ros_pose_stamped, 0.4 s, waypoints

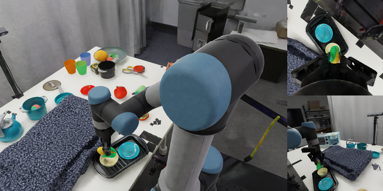R 372 38 123, 0 0 -100, -60 80 0, 32. Camera -49 472 892, 38 -67 -64, -87 -50 0
pose: {position: {x: 0.3722, y: 0.0376, z: 0.1226}, orientation: {x: 0.315, y: -0.949, z: -0.001, w: 0.001}}
gripper: {position: 0.0315}

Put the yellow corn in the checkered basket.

pose: {position: {x: 0.4485, y: -0.0891, z: 0.1568}, orientation: {x: 0.279, y: -0.960, z: -0.025, w: -0.010}}
gripper: {position: 0.0000}
